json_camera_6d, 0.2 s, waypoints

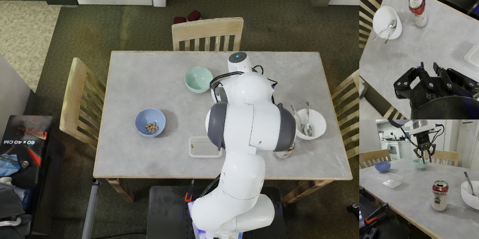R 322 -53 1349, 32 53 79, -83 56 -4, 38. Camera 1333, -1 -45 -89
{"arm": {"position": [0.322, -0.053, 1.349], "rotation": [0.462, 0.636, -0.618, -0.826, 0.563, -0.037], "gripper": 0.038}}

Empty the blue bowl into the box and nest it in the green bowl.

{"arm": {"position": [0.237, -0.036, 1.338], "rotation": [0.575, 0.513, -0.637, -0.701, 0.711, -0.060], "gripper": 0.038}}
